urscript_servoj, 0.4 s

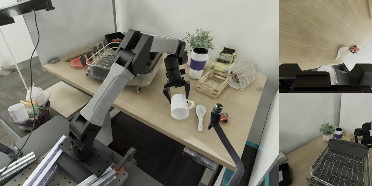R joints -10 142 122 -78 29 -30, 387 -171 275, -20 -45 -87, 41 -84 35, 62. Camera -204 -362 784, 66 44 -61, 56 -83 1
servoj([-0.1754, 2.4720, 2.1271, -1.3637, 0.5011, -0.5259])
rq_move(41)

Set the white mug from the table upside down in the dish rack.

servoj([-0.0841, 2.2665, 2.2299, -1.4191, 0.3606, -0.4126])
rq_move(183)
